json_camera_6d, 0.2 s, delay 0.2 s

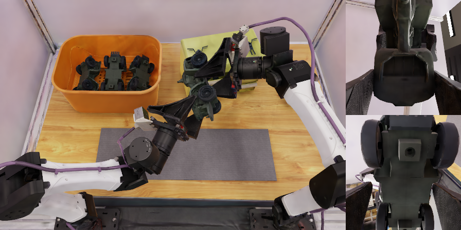R 86 -88 768, -92 -1 39, 35 43 83, 84. L 57 -22 750, 43 -86 28, -34 -45 -83, 78. Camera 969, -1 -51 -86
{"right": {"position": [0.086, -0.088, 0.768], "rotation": [0.179, -0.903, 0.390, 0.350, 0.429, 0.833], "gripper": 0.084}, "left": {"position": [0.057, -0.022, 0.750], "rotation": [-0.833, -0.260, 0.488, -0.345, -0.445, -0.826], "gripper": 0.078}}

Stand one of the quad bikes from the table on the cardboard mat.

{"right": {"position": [0.109, -0.094, 0.761], "rotation": [0.171, -0.904, 0.393, 0.349, 0.428, 0.833], "gripper": 0.085}, "left": {"position": [0.055, -0.023, 0.747], "rotation": [-0.830, -0.259, 0.494, -0.357, -0.433, -0.828], "gripper": 0.062}}
